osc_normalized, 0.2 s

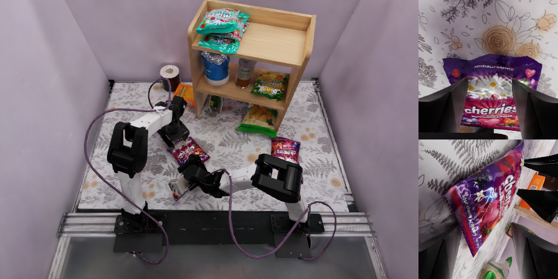R 249 103 36, 64 51 -57, 46 34 82, 64. L 356 179 35, 18 13 -98, 63 -78 1, 58. Camera -177 21 951, 51 1 -86, 0 -100 -2

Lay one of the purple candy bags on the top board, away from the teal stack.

[0.003, -0.002, 0.048, 0.012, -0.032, -0.004, -0.40, 0.005, 0.005, 0.018, 0.010, -0.003, -0.007, -0.27]
